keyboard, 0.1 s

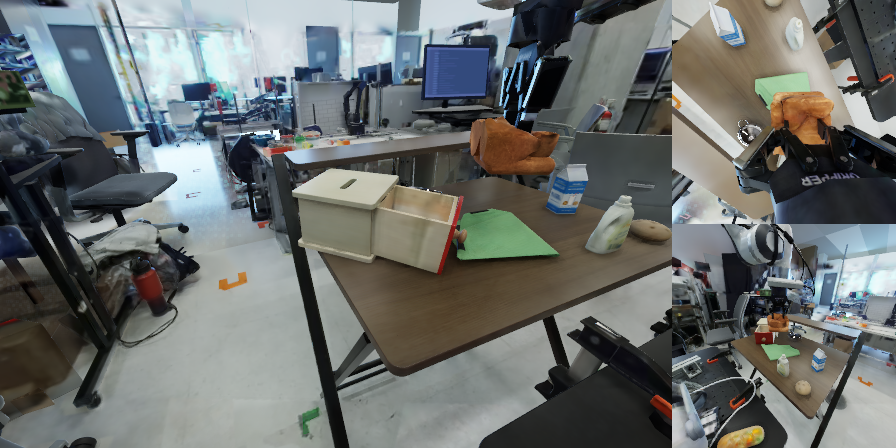R 279 72 445, -2 100 -3, -21 -4 -98, 51. Camera 268, -2 45 89, 100 4 0

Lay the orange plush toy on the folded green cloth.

> f13 x40
